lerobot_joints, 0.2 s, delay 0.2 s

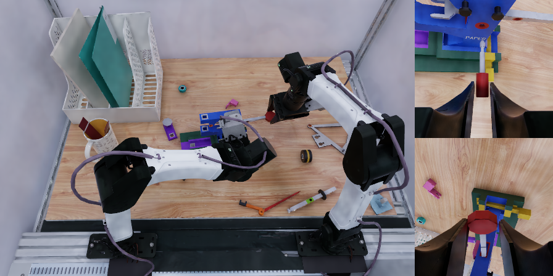R joints 17 102 89 -61 4 97, 372 -162 144, 27 2 -96, -95 -17 -26, 34. L joints -68 102 71 -24 -53 -66, 266 -44 128, 87 -2 -50, 12 -96 25, 14. Camera -200 51 920, 53 0 -85, -1 -100 -1
{"right_j1.pos": 17.4, "right_j2.pos": 101.9, "right_j3.pos": 88.7, "right_j4.pos": -61.3, "right_j5.pos": 3.6, "right_j6.pos": 97.4, "right_grip.pos": 41, "left_j1.pos": -68.3, "left_j2.pos": 102.3, "left_j3.pos": 71.5, "left_j4.pos": -23.8, "left_j5.pos": -53.4, "left_j6.pos": -65.6, "left_grip.pos": 16}

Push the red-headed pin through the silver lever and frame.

{"right_j1.pos": 15.2, "right_j2.pos": 114.4, "right_j3.pos": 104.9, "right_j4.pos": -79.6, "right_j5.pos": 0.5, "right_j6.pos": 97.2, "right_grip.pos": 0, "left_j1.pos": -68.3, "left_j2.pos": 102.3, "left_j3.pos": 71.5, "left_j4.pos": -23.8, "left_j5.pos": -53.4, "left_j6.pos": -65.6, "left_grip.pos": 0}
